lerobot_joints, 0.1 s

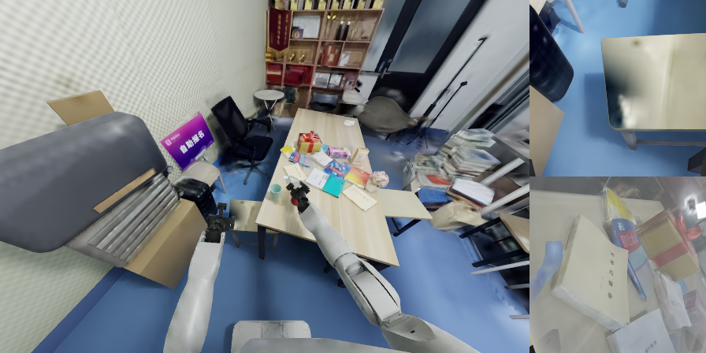R joints -26 -9 25 50 30 -4 -13, 822 -171 142, 98 2 -18, 16 -61 78, 65. L joints -7 9 -1 -98 0 41 1, 587 278 129, 77 5 -64, -4 -99 -13, 89. Torso joints -170. Base. Camera 156 59 875, 71 -1 -70, 0 -100 1
{"right_j1.pos": -25.7, "right_j2.pos": -9.4, "right_j3.pos": 24.7, "right_j4.pos": 50.4, "right_j5.pos": 29.5, "right_j6.pos": -4.3, "right_j7.pos": -13.5, "right_grip.pos": 72, "left_j1.pos": -6.7, "left_j2.pos": 8.6, "left_j3.pos": -0.5, "left_j4.pos": -97.8, "left_j5.pos": 0.1, "left_j6.pos": 41.0, "left_j7.pos": 0.9, "left_grip.pos": 99, "t1.pos": -170.0, "forward.pos": 0.0, "left.pos": 0.0, "turn_left.pos": 0.0}

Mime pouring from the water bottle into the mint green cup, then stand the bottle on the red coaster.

{"right_j1.pos": -23.8, "right_j2.pos": -7.8, "right_j3.pos": 19.8, "right_j4.pos": 51.8, "right_j5.pos": 22.3, "right_j6.pos": -0.8, "right_j7.pos": -11.7, "right_grip.pos": 55, "left_j1.pos": -6.7, "left_j2.pos": 8.6, "left_j3.pos": -0.5, "left_j4.pos": -97.8, "left_j5.pos": 0.1, "left_j6.pos": 41.0, "left_j7.pos": 0.9, "left_grip.pos": 99, "t1.pos": -170.0, "forward.pos": -0.1, "left.pos": -0.1, "turn_left.pos": 0.0}
